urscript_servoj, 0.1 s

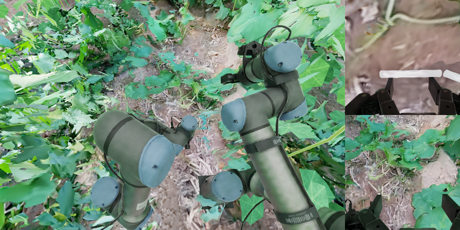R joints -71 -55 -112 -76 83 15, 378 -297 462, 47 2 -88, 2 -100 -1, 88. L joints -126 -111 -131 -24 92 231, 296 -119 2, 7 -1 -100, 100 4 7, 56. Camera -90 -13 1038, 48 -3 -87, -4 -100 1
servoj([-1.2467, -0.9532, -1.9505, -1.3340, 1.4456, 0.2630]) # right
rq_move(0) # right
servoj([-2.2000, -1.9458, -2.2824, -0.4232, 1.6044, 4.0303]) # left
rq_move(91) # left

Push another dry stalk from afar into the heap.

servoj([-2.1795, -1.9271, -2.3160, -0.4015, 1.6022, 4.0074]) # left
rq_move(92) # left
